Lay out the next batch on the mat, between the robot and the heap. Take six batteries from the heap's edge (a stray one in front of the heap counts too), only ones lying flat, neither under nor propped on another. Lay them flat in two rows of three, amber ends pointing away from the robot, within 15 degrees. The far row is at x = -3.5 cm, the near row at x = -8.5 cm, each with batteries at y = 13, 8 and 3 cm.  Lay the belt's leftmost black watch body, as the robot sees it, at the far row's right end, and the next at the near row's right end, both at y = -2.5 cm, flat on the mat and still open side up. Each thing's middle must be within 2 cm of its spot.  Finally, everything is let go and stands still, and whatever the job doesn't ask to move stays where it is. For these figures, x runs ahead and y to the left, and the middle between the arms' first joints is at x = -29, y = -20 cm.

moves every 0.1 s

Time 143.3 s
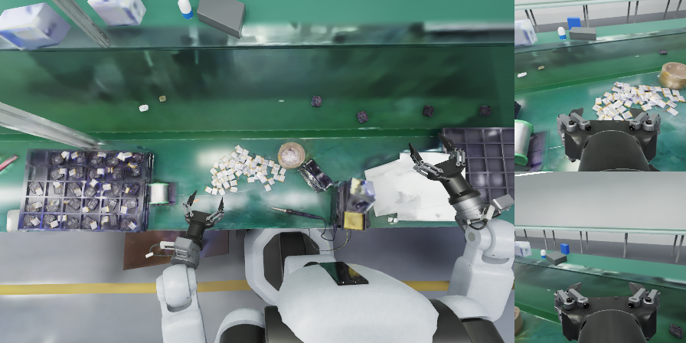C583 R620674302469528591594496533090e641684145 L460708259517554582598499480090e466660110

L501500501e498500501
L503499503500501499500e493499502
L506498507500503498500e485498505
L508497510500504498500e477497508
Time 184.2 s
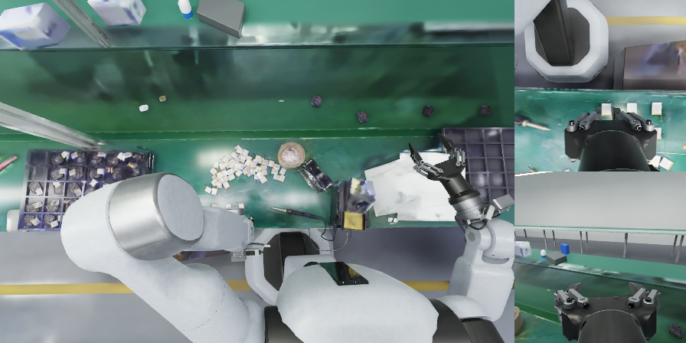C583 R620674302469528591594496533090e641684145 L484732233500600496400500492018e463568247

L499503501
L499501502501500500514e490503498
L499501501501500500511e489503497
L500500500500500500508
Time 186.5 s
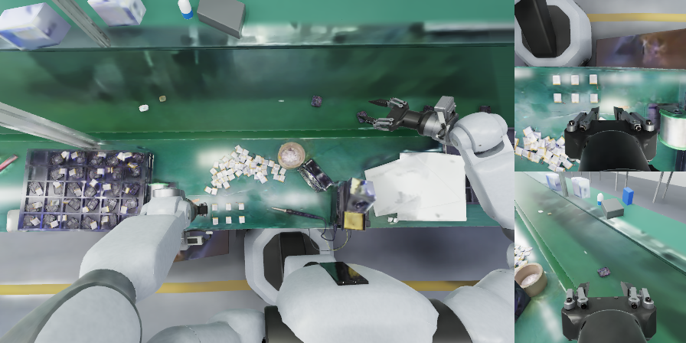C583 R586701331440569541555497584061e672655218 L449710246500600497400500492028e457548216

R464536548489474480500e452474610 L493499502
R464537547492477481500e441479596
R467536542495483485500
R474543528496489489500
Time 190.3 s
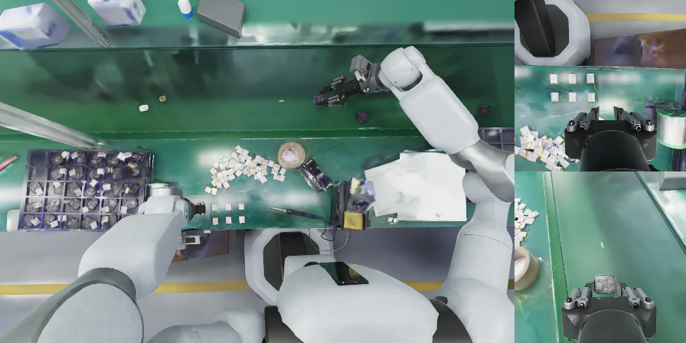C583 R556716344454588510521499598042e643641261 L448710246500600497400500491028e457548217

R473450461501496501490
R471463453502495499490
R474479446501494497490e509430498
R472486442501494498490
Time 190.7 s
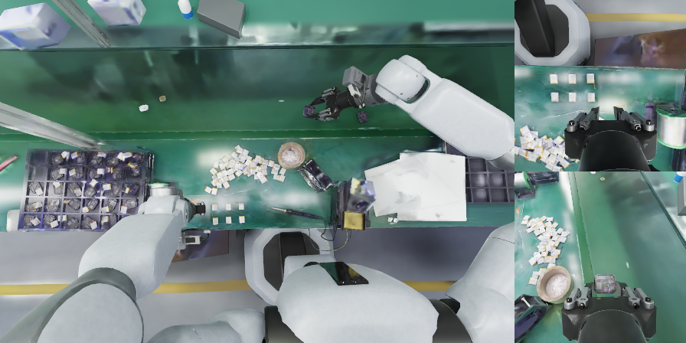C583 R543702325452587509516499599042e648617260 L448710246500600497400500491028e457548217

R471492442501494498490
R468493440500493499490e493466500
R467496440500493499490
R467498441501493499490
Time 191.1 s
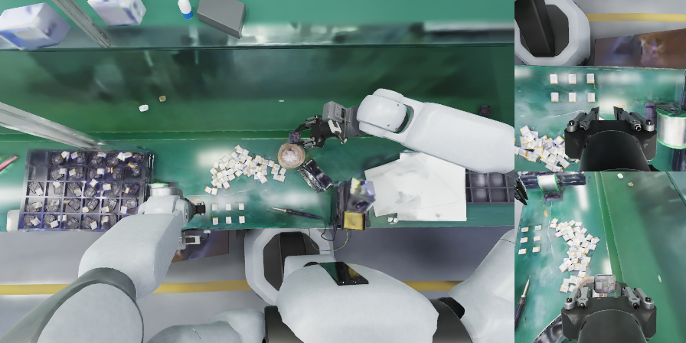C583 R529700302453588505508498600042e645606261 L448710246500600497400500491028e457548217

R466501440500493500490
R467502440500493500490
R468506440500493500490e476490511
R467509440500493500490e472494513
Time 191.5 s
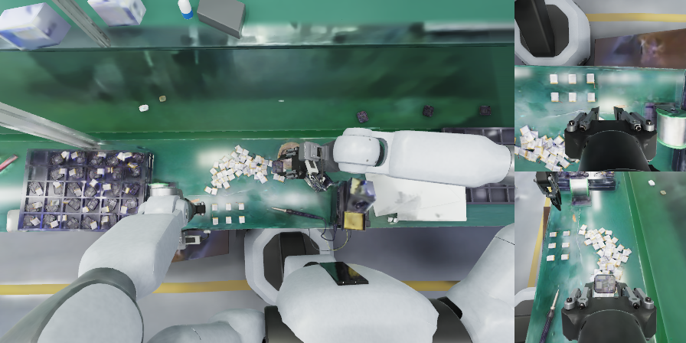C583 R515702278452588501499498600042e636603265 L448710246500600497400500491028e457548217

R469516443500495500490
R469522444500495500490
R473535450499496500490e460515517
R477545457499497500490e458519516
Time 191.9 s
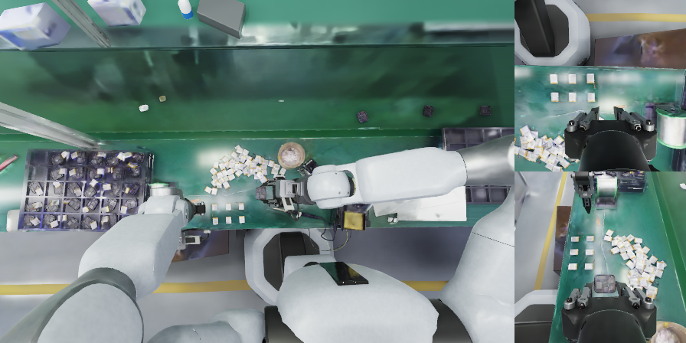C583 R502714258452588499493497600042e622608271 L448710246500600497400500491028e457548217

R487551469
R489550475
R494538489
R498528495e484508503
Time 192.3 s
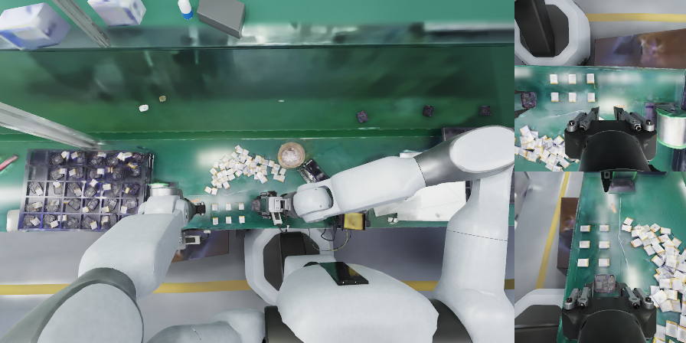C583 R498731249452588497492499600042e612618275 L448710246500600497400500491028e457548217

R500518502e488498502
R502513503
R501507504
R499504502
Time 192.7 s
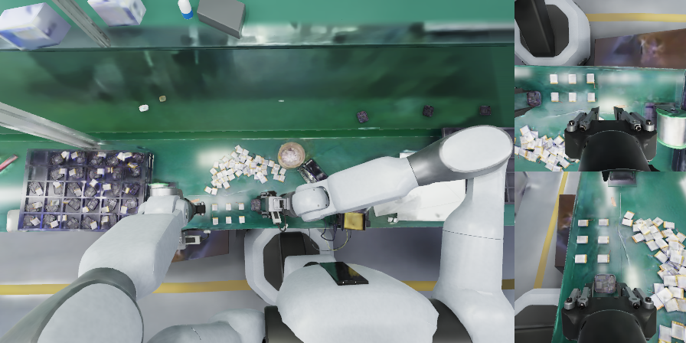C583 R498736249453588498492498600042e609619275 L448710246500600497400500491028e457548217

R499502501500500500514
R500501502501500500508
R500500501501500500505
hold
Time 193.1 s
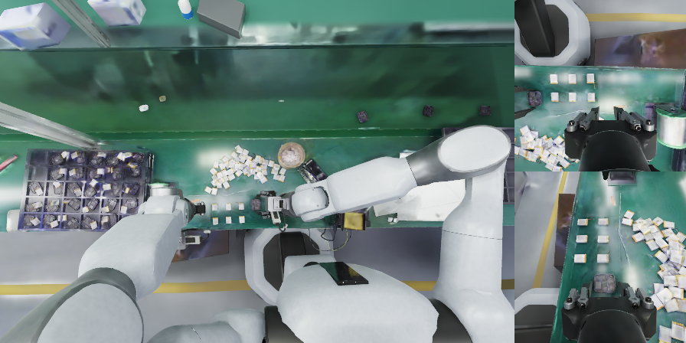C583 R498737249453588498492498600050e608618275 L448710246500600497400500491028e457548217

hold
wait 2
R500489501
R500478501
R507458508500501501506
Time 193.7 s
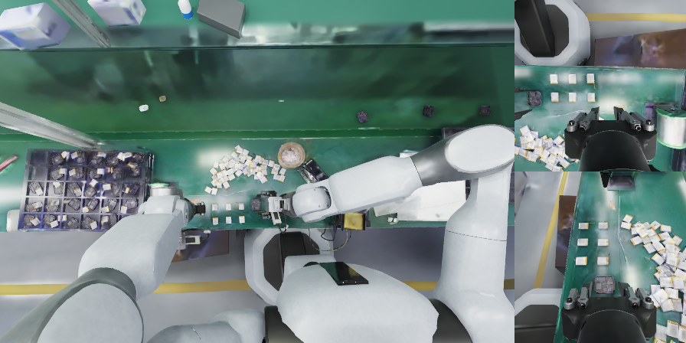C583 R499730249453588498492498600051e611614274 L448710246500600497400500491028e457548217

R516445513500501501506
R526441524501504501505
R532444527501507500500e543447476
R542458534501512500500e547454470
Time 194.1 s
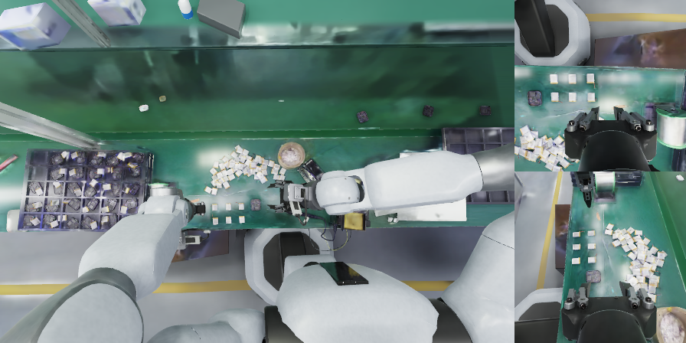C583 R509711257453588500498499600056e625599269 L448710246500600497400500491028e457548217

R549470540501515500500
R556484541500518500500
R555488542500520500500
R556493542500522499500e541489464
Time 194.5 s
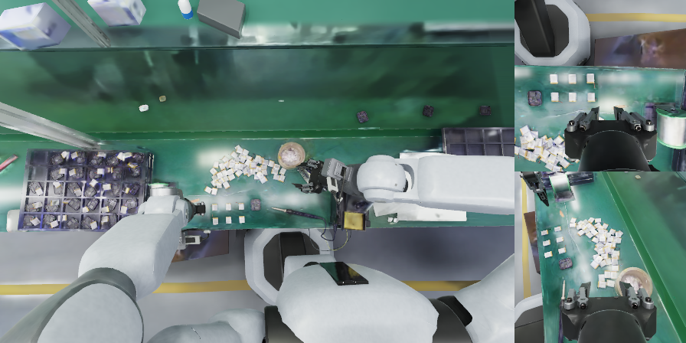C583 R534701276455588515528498596056e649592253 L448710246500600497400500491028e457548217

R555494543500523500500e534489465
R557497543500524500500
R558499544500525500500
R557500544500524500500
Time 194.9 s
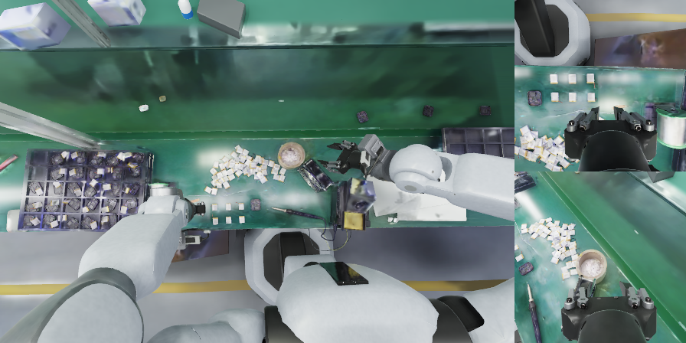C583 R557700293462588529559498581056e662591240 L448710246500600497400500491028e457548217

R557501545500524500500e518501477
R557503545500524500500e513500482
R558504545501523499500
R558509545501521499500
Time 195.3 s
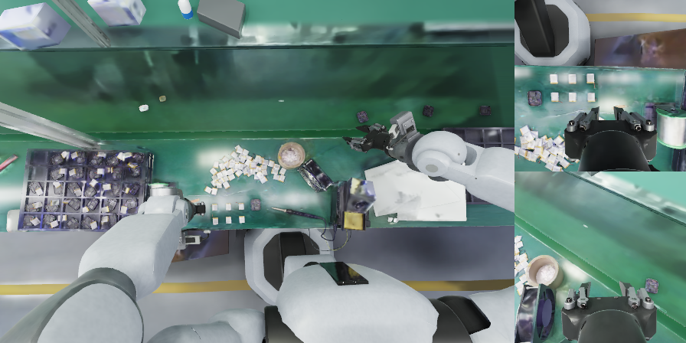C583 R581702310474588540582498557056e668593233 L448710246500600497400500491028e457548217

R557512544500519500500
R554525540500516500500
R550535538500513500500
R540549527499508500500
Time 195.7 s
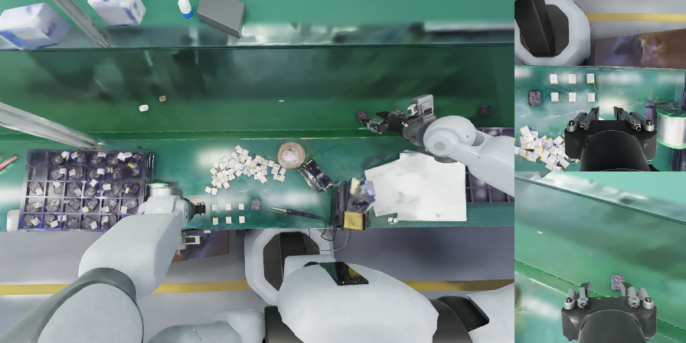C583 R601713326482588545592498540056e669598234 L448710246500600497400500491028e457548217

R532555522499505500500
R518547509
R509534503
R501516501
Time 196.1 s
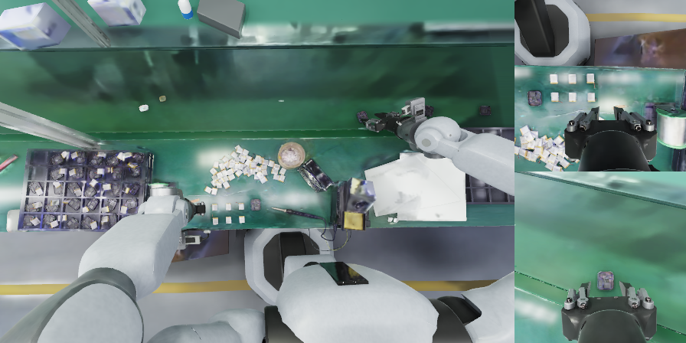C583 R607729329484588545593499537056e666603240 L448710246500600497400500491028e457548217

R501506500
R501500501
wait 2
R500503502501500500492
R500506504501500500492
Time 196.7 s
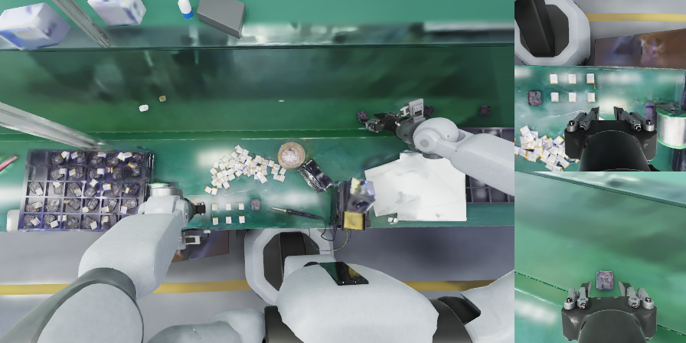C583 R607730330484588545593498537052e666604241 L448710246500600497400500491028e457548217

R498511507500500499495
R497512511
R498512509
R500512506
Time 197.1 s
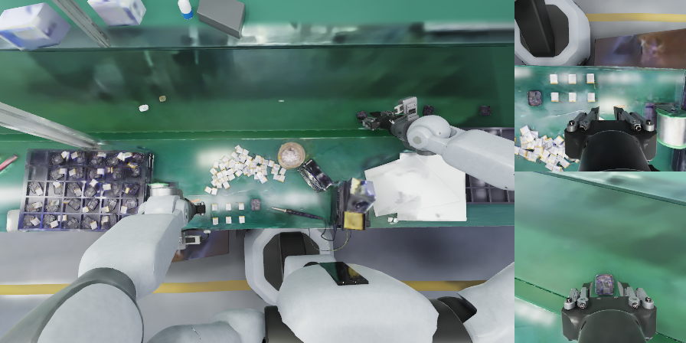C583 R607735334485588545593497537049e663606245 L448710246500600497400500491028e457548217

R500510502
R499507500
R500504500
hold
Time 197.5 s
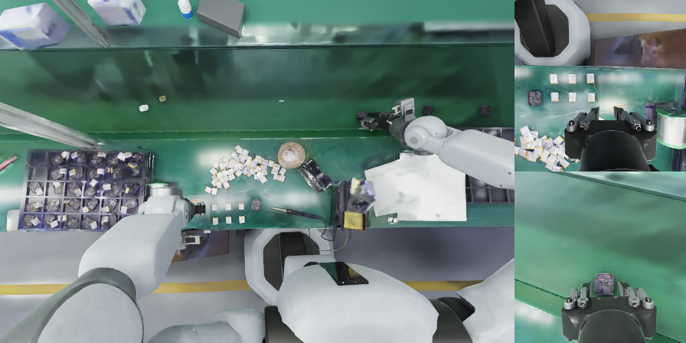C583 R607737334485588545593498536049e662607246 L448710246500600497400500491028e457548217

R500501501500500500475
R499501500500500500475
R499501500500500500483
R499500500500500500489
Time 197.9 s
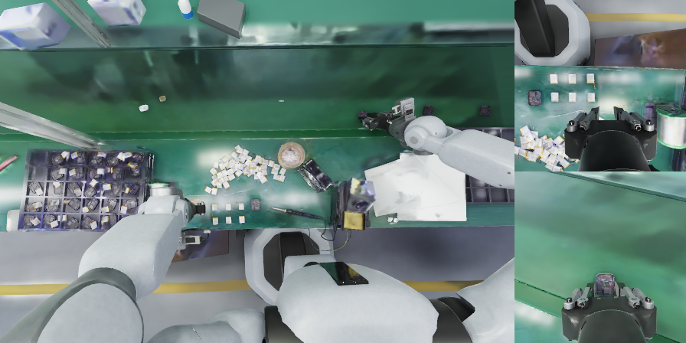C583 R607738334485588545593498536037e662607246 L448710246500600497400500491028e457548217

R499500500499500500488
R499500500499500500488
Re503504498
Re503504498
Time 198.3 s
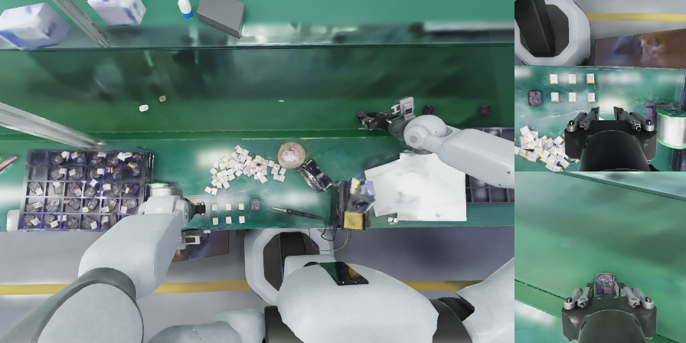C583 R606738334484588545593498537037e662607246 L448710246500600497400500491028e457548217

R501490499
R502479500
R493458495
R484444488501499501490
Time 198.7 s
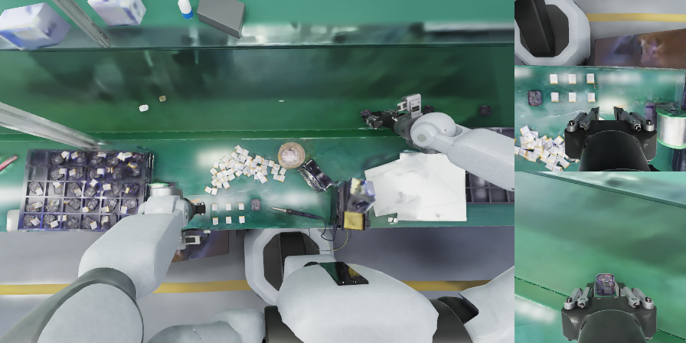C583 R606727332485589544593498536037e665604242 L448710246500600497400500491028e457548217

R471439480501495501490e516485474
R468442473501493501490e513487476
R457455465501489501490
R452466459501486500490
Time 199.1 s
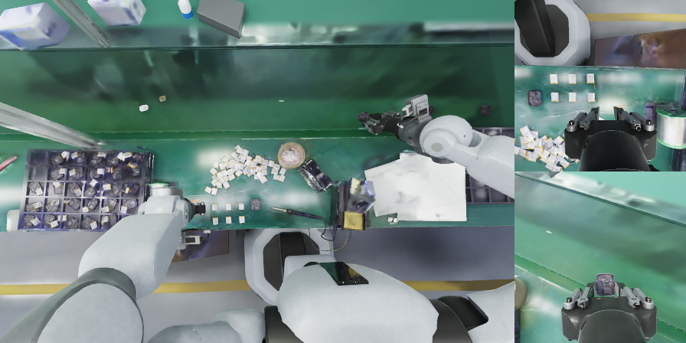C583 R592707320480588543589498546037e669597234 L448710246500600497400500491028e457548217

R448479452500483500490
R448483452500482501490
R448489451500480500490
R448491452501478500490
